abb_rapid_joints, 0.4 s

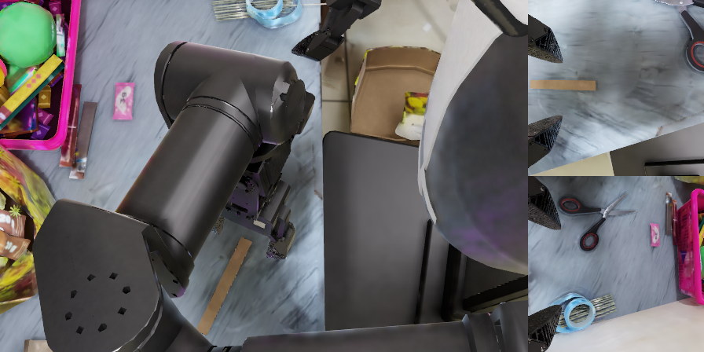R joints 37 -8 -2 -159 -5 83 6, 258 -224 116, 53 9 -84, 15 -99 -1, 92. L joints -82 15 -110 -113 86 87 16, 264 96 77, 4 20 -98, -97 23 0, 68. Camera 202 263 966, 6 -28 -96, -98 -20 0
T_ROB_R: MoveAbsJ [37.1,-8.0,-2.5,-159.2,-5.1,83.3,5.7], vmax, fine, tool0;
T_ROB_R: g_MoveTo 92.4;
T_ROB_L: MoveAbsJ [-82.2,15.1,-110.0,-112.6,85.7,86.9,16.5], vmax, fine, tool0;
T_ROB_L: g_MoveTo 68.0;

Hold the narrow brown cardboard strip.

T_ROB_L: MoveAbsJ [-79.8,12.0,-115.9,-107.5,75.5,81.2,9.6], vmax, fine, tool0;
T_ROB_L: g_MoveTo 67.7;
